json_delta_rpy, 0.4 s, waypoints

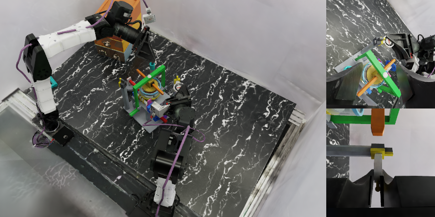R 408 -93 196, 63 78 0, 0 1 100, 12. L 410 52 292, 37 -83 -41, -65 -55 52, 68. Camera -167 -423 1105, 42 31 -85, 60 -80 1

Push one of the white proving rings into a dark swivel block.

{"right": {"position": {"x": 3.4, "y": 4.4, "z": 0.0}, "rotation": {"roll": 0.0, "pitch": -0.1, "yaw": 0.1}, "grip": 0.00}, "left": {"position": {"x": 0.2, "y": 0.0, "z": -0.1}}}
